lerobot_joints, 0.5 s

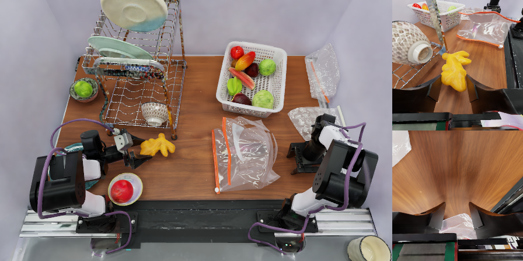R joints -23 87 44 -47 2 65, 208 -363 21, -1 -3 -100, -100 -4 1, 64. L joints 10 83 12 37 74 35, 250 188 69, 40 -90 -16, -92 -40 -3, 60. Camera -171 13 954, 49 -1 -87, 0 -100 1
{"right_j1.pos": -22.8, "right_j2.pos": 86.8, "right_j3.pos": 44.2, "right_j4.pos": -47.0, "right_j5.pos": 1.6, "right_j6.pos": 65.2, "right_grip.pos": 75, "left_j1.pos": 10.2, "left_j2.pos": 83.5, "left_j3.pos": 11.7, "left_j4.pos": 37.1, "left_j5.pos": 73.9, "left_j6.pos": 35.3, "left_grip.pos": 70}

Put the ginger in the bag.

{"right_j1.pos": -22.8, "right_j2.pos": 86.8, "right_j3.pos": 44.2, "right_j4.pos": -47.0, "right_j5.pos": 1.6, "right_j6.pos": 65.2, "right_grip.pos": 75, "left_j1.pos": -9.8, "left_j2.pos": 79.6, "left_j3.pos": 8.9, "left_j4.pos": 38.4, "left_j5.pos": 64.2, "left_j6.pos": 29.2, "left_grip.pos": 23}
